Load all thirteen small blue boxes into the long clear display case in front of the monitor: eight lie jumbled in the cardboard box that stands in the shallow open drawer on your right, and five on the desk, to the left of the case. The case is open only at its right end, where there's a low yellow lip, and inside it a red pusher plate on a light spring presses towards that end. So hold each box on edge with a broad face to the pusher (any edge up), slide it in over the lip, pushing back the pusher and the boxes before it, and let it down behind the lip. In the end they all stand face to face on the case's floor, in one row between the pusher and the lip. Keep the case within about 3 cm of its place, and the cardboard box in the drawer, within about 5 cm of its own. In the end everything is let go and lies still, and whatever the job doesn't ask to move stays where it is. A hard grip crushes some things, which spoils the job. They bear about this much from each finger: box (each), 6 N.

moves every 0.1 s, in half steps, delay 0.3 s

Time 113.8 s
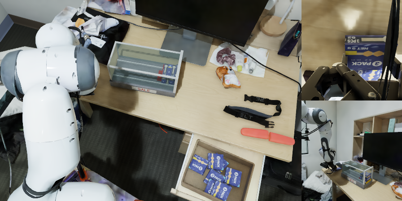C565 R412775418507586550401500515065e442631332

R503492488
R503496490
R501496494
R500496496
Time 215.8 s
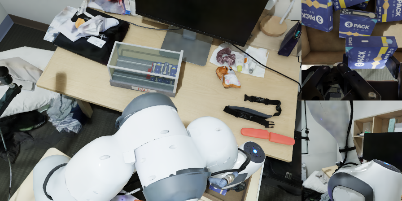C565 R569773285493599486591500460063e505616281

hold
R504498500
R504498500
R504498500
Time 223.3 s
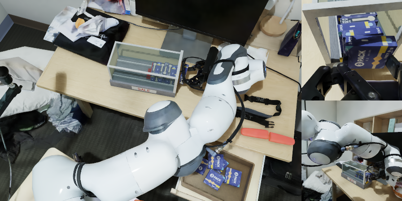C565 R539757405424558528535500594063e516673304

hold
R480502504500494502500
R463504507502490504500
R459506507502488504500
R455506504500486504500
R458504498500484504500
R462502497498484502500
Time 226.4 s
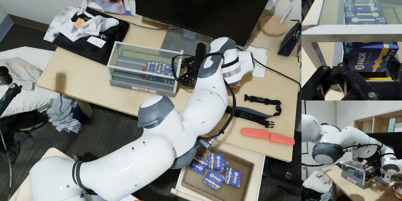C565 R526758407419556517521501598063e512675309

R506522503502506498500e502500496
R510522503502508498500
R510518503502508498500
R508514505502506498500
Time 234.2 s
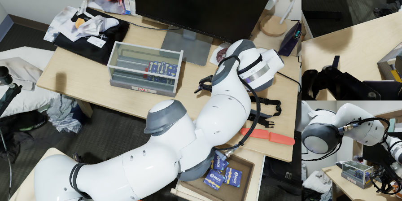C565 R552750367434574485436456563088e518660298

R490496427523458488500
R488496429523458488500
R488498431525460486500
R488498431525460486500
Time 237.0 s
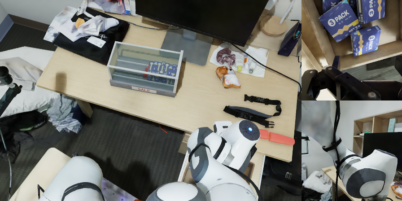C565 R558770311485599501440492421088e514627240

R491532507514490497500
R493528507512494497500
R495518508510496497500
R499516510510498497500
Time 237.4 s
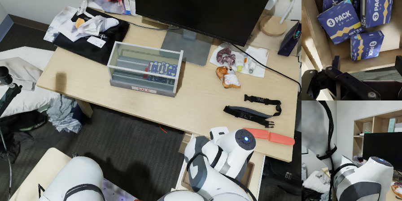C565 R558774310486599503444495417088e515630238

R501516510508498497500
R501518510508500497500
R501520512508500497500
R499516514508500497500
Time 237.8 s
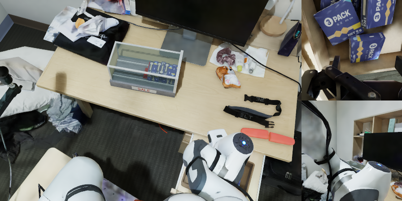C565 R557777310486599505446496416088e516633237

R501510514508500497500
R501506514508500497500
R501504512506500497500
R501502512506500497500
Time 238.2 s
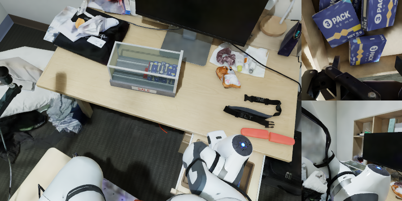C565 R557779310486599505447497415088e517634237

R499502512506500499500e500504496
R497502510e500504496
R497502506
hold
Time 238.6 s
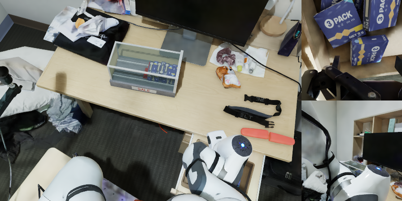C565 R557780311487599507447499415088e517635237

hold
hold
hold
hold
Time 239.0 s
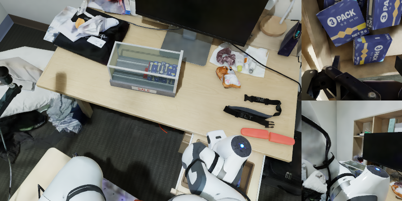C565 R557780311487599508447500415088e518635237

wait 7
R498498502
R486514495495500492500
R477526490491500485500
R473532488491502485500
R477532490491504489500
R489526493493504493500
R498520496493504493500
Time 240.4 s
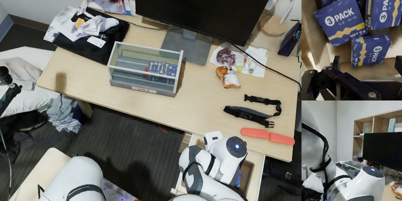C565 R555783311490599507448501415088e518636237

R504516498494504495500
R506516501496504496500
R508518501496504496500
R508520503496504496500
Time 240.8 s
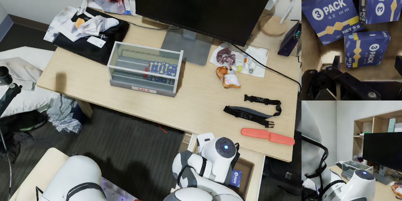C565 R552788310493600505448501414088e519637240

R508522505496506498500
R509522507498506498500
R512518505498504498500
R514514505
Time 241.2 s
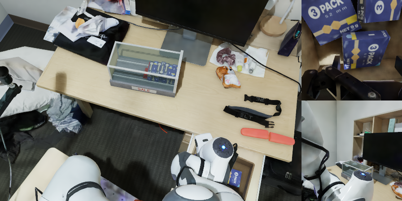C565 R551789310493600505449500414088e520637241

R514510503498504496500
R516508503496504496500
R514506501496504496500
R514506503496504498500
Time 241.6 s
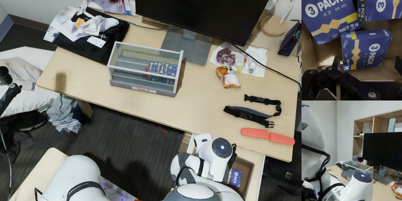C565 R550791310493600505448501414088e520638242

R512506503
R508504503
R504502500
hold
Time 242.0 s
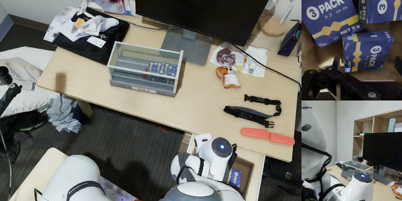C565 R552791310494600504448500415088e521638243

hold
hold
hold
hold
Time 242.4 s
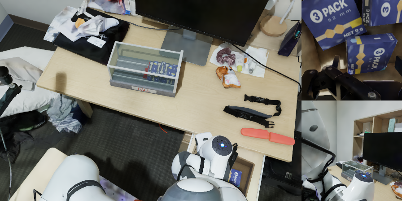C565 R552792311494600503447500415088e521639244

hold
R498498500502502500480
R498498500502502500480
R498498500502500500484
R498498500502500500494
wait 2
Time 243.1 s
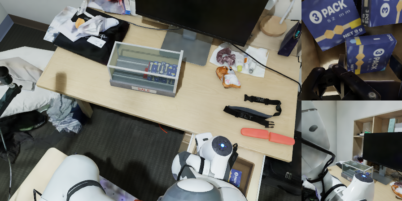C565 R552792311495600503447500415071e521639244

R496500500
R496500500
hold
hold
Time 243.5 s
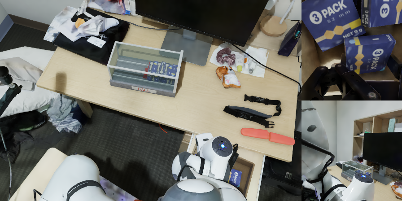C565 R553792311495600504446501416068e521638243

hold
R502476496
R507452493
R509428491
R511410487
R510402481492498499500
R508400475490498499500
R502426476488498501500
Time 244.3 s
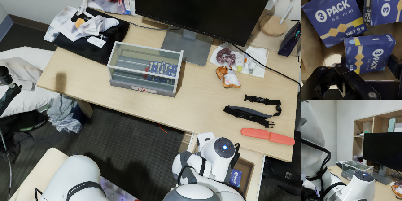C565 R554786312494599509446504416068e519636241

R498450476488496501500
R494472479490496501500
R493484483492498501500
R495488486492498501500
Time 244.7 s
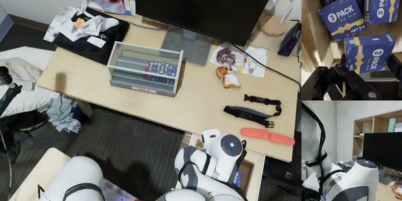C565 R556775311495600508446504416068e515629238

R499488486492498501500
R501486488492498499500
R503488492
R501492494
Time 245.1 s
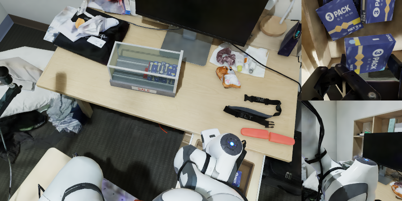C565 R555775310494600507446502416068e514627238

R500496496
hold
hold
R500504504
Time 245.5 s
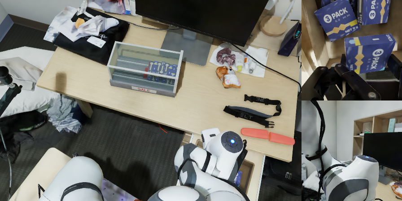C565 R555773309495600504447500415068e513626239

R500504504
R502504504
R502504504
R502504504
R502504502
R502504502
R502504500
R502504500
R505476514500506502500
R506450529498508504500
R506436543490518505500
R506428545483526507500
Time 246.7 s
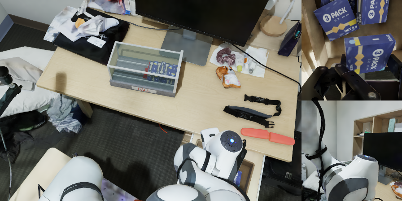C565 R554773309494600504447500415068e512625240

R505438539477532508500
R505448535475536510500
R505458535473538510500
R505464535473538510500
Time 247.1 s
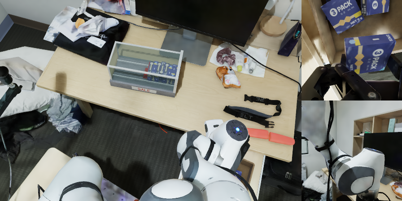C565 R554765316489599500438493422068e512623244

R505468533475536510500
R507474531479532508500
R508480525483528509500
R509488513490520505500
